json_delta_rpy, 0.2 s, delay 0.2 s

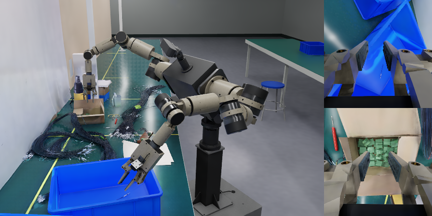R 557 -643 161, 3 1 -100, 91 -40 2, 33. L 822 475 217, 50 -29 -82, 35 -79 50, 26. Base. Head -21 66. Camera 1217 1367 859, -49 -80 -34, -85 52 0

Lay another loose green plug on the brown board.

{"right": {"position": {"x": 6.5, "y": 0.7, "z": -37.2}, "rotation": {"roll": -0.1, "pitch": -0.5, "yaw": -0.1}}, "left": {"position": {"x": 0.2, "y": -0.2, "z": 0.5}}}
